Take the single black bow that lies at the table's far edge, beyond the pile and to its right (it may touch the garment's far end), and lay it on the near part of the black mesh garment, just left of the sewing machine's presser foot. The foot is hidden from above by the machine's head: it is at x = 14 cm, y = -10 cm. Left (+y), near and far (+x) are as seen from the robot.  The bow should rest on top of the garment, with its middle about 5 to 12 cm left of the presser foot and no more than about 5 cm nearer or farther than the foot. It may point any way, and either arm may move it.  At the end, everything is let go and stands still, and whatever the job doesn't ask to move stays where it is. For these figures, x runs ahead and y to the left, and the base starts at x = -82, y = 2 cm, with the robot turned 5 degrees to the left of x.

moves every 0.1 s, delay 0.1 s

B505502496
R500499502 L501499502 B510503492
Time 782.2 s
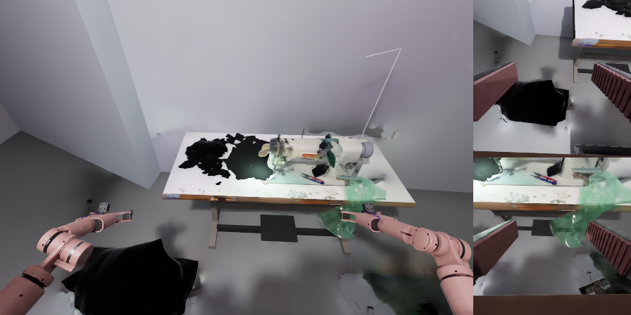C541 R608687379497569572600504500081e612629253 L385687378499569572600499502082e381628253 E500541

R499499502 L501498502 B514504488
B518506486
B519506485
B519507485
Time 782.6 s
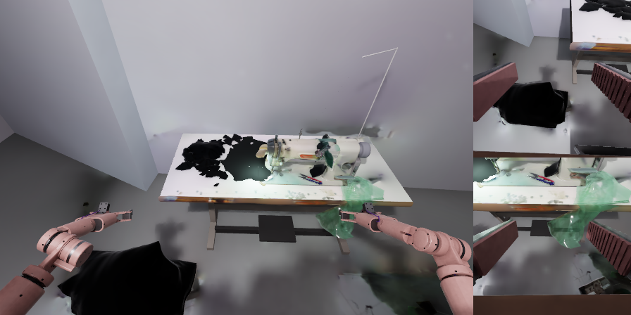C541 R608687379497569572600504500081e612629253 L385687378499569572600499502082e381628252 E500541

B519507485
B519507485
B519506484
B519506484
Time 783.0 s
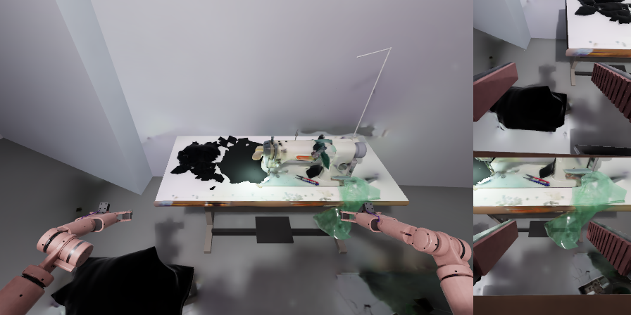C541 R608687379497569572600504500081e612629253 L385687378499569572600499502082e381628252 E500541

B519506484
B519507485
B519507485
B519507485
